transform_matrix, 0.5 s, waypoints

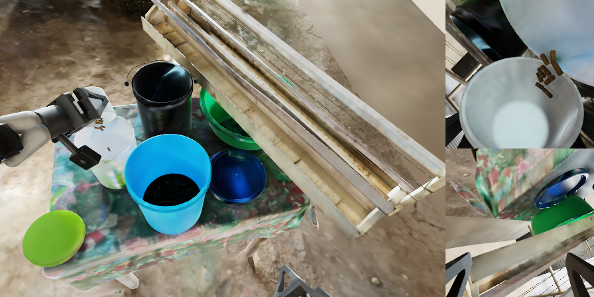R 323 -254 154, 78 2 -63, 31 86 41, 89. L 626 223 241, 83 -28 -49, -12 76 -64, 76. Base. Camera 239 -44 711, 56 -5 -83, 6 -99 11
right matrix: -0.546 0.309 0.779 0.323 0.514 0.857 0.021 -0.254 -0.661 0.412 -0.627 0.154; gripper: 0.089
left matrix: -0.548 -0.121 0.828 0.626 -0.587 0.761 -0.277 0.223 -0.597 -0.637 -0.488 0.241; gripper: 0.076
base: 0.000 0.000 0.000

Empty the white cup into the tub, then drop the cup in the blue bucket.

left matrix: -0.512 -0.059 0.857 0.622 -0.521 0.815 -0.255 0.221 -0.683 -0.577 -0.448 0.245; gripper: 0.070
